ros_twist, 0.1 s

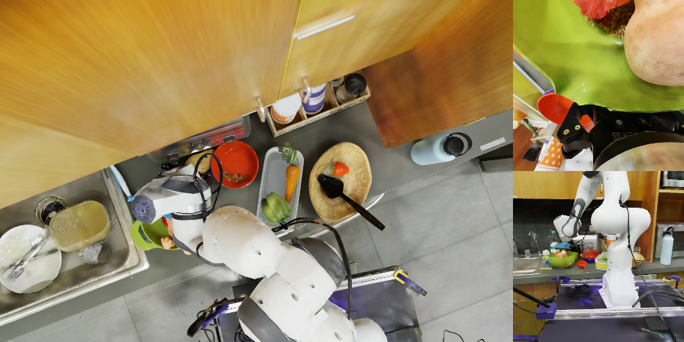R 513 253 25, 28 -31 -91, 53 84 -12, 81. Camera 406 91 1446, 4 -1 -100, -22 -98 0

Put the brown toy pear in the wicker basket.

twist: {linear: {x: 0.000, y: 0.000, z: 0.000}, angular: {x: 0.03, y: 0.02, z: 0.01}}
gripper: {position: 0.041}
